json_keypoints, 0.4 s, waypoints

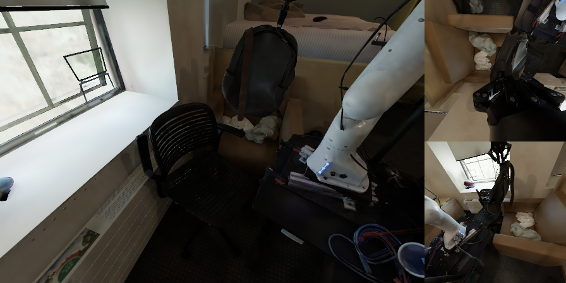R 428 -323 510, 11 -1 -99, -30 95 -5, 10. Camera 117 689 620, 43 -63 -64, -82 -58 2
{"arm": {"points": [414.9, -321.2, 628.8, 432.9, -337.4, 510.3, 423.8, -308.3, 508.8]}}

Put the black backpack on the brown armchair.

{"arm": {"points": [407.4, -379.9, 612.5, 417.8, -394.3, 493.4, 417.1, -374.3, 492.6]}}
